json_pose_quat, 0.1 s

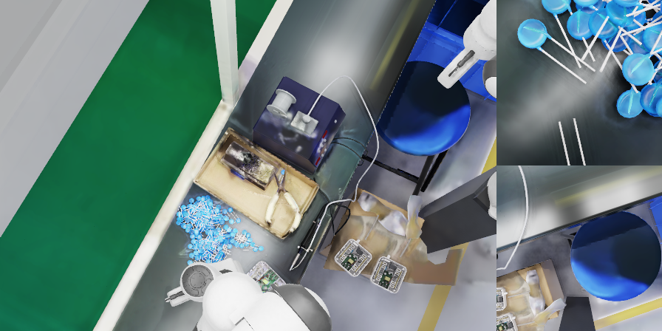R 334 -385 320, 0 0 -100, 2 -100 0, 78. L 385 398 13, 0 -1 -100, -33 -94 1, 29. Camera 274 354 1489, 18 -17 -97, -68 -73 0
{"right": {"position": [0.334, -0.385, 0.320], "rotation": [0.002, 1.000, 0.012, 0.001], "gripper": 0.078}, "left": {"position": [0.385, 0.398, 0.013], "rotation": [0.003, 0.986, -0.168, -0.001], "gripper": 0.029}}

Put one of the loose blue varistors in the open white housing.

{"left": {"position": [0.386, 0.397, 0.012], "rotation": [0.001, 0.996, -0.086, -0.003], "gripper": 0.030}}
